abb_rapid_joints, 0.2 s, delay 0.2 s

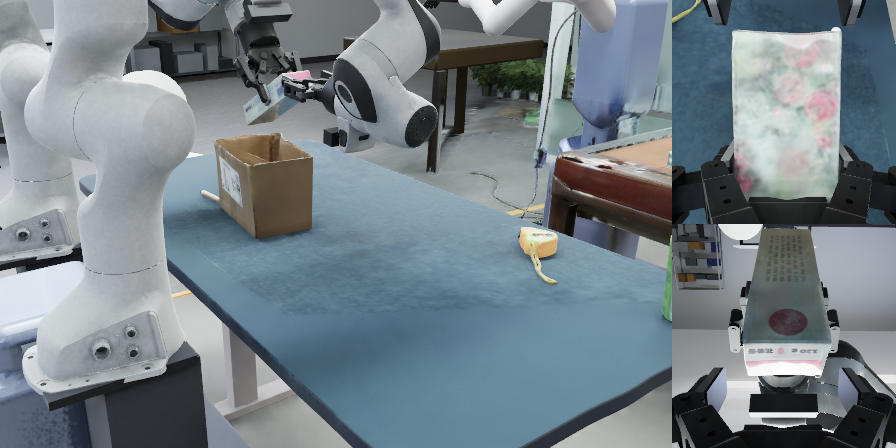R joints 25 5 -33 -142 87 79 -12, 428 -39 324, -2 100 9, -100 -2 -1, 76. L joints -9 -17 -2 -144 -48 125 63, 425 51 281, 2 -61 -79, -100 -2 -1, 56. Camera -253 -1166 539, 52 78 -36, 83 -55 -1
T_ROB_R: MoveAbsJ [24.8,4.8,-32.5,-142.1,87.0,79.0,-11.6], vmax, fine, tool0;
T_ROB_R: g_MoveTo 76.3;
T_ROB_L: MoveAbsJ [-8.5,-16.7,-2.3,-144.0,-48.2,125.3,62.7], vmax, fine, tool0;
T_ROB_L: g_MoveTo 55.7;

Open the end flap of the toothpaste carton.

T_ROB_R: MoveAbsJ [25.3,5.2,-32.4,-142.1,87.5,79.1,-11.8], vmax, fine, tool0;
T_ROB_L: g_MoveTo 15.8;
